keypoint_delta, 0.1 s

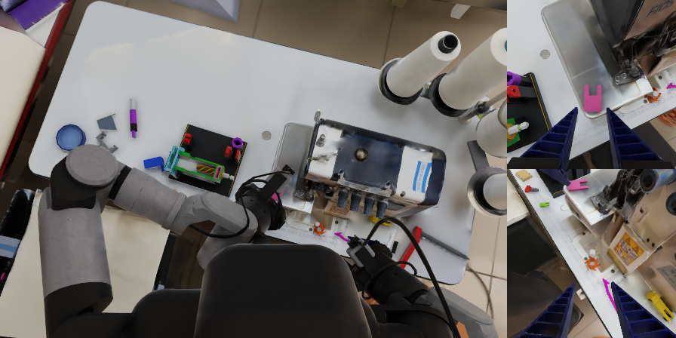R 212 1050 7, -47 72 51, 74 0 68, 49. L 45 1035 124, 35 84 41, 76 -1 -65, 40. Camera 1159, 0 98 18, 100 0 0

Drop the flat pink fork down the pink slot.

R500500500497500497503500503 L502507502497500502504500496
